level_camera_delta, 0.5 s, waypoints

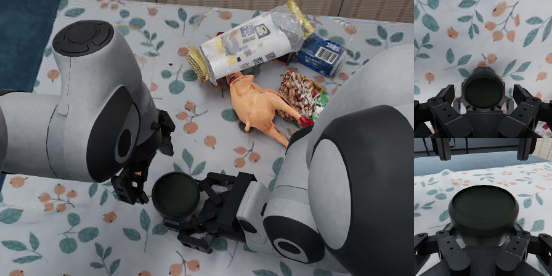R -49 859 322, -84 40 36, 40 1 92, 69. L -85 773 339, 16 98 -8, 40 1 91, 85. Camera 886, 0 88 47, 100 0 0

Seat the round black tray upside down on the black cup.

R500504501500500500460 L502515501507500516501
